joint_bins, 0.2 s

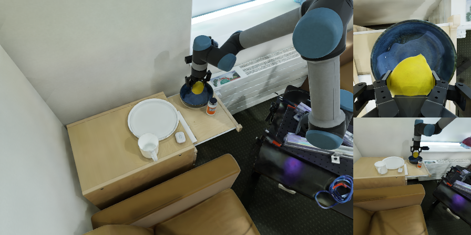R joints -187 -60 104 -135 -90 33, 605 58 119, 0 -1 -100, -65 -76 1, 61. Camera 306 805 1042, 27 -47 -84, -87 -49 0

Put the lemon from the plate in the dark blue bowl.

128 128 128 128 128 128 62
